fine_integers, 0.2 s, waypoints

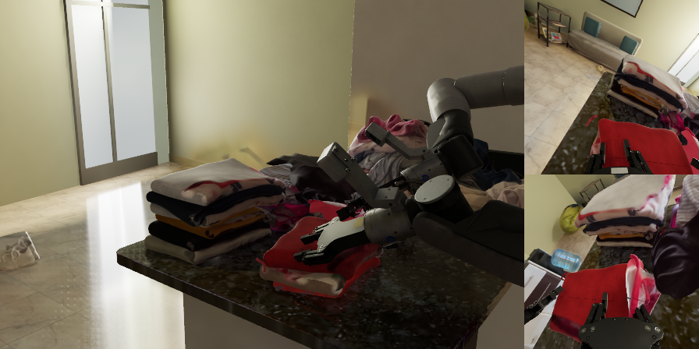R 459 7 93, 84 27 -47, 0 -87 -50, 33. L 507 195 90, 81 -34 -47, -17 -91 38, 33. Camera 372 1028 443, 24 -94 -26, -97 -25 0
45897,678,9269,-23402,3388,-12751,3328,50710,19486,9024,23799,503,13093,3336

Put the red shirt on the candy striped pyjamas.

45943,95,13404,-23272,3388,-12843,4429,51065,20086,13194,23696,426,13340,4449
